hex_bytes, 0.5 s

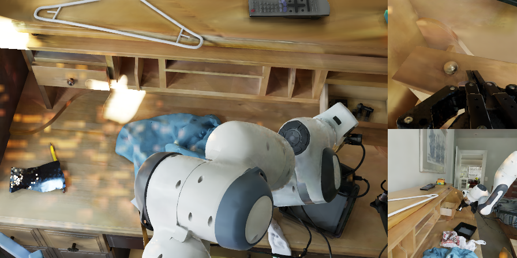R 375 1140 733, 54 71 45, -84 42 34, 1. Camera 1352, 0 83 56, 100 0 0

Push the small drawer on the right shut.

57B8CF9857F87F57FFFFF
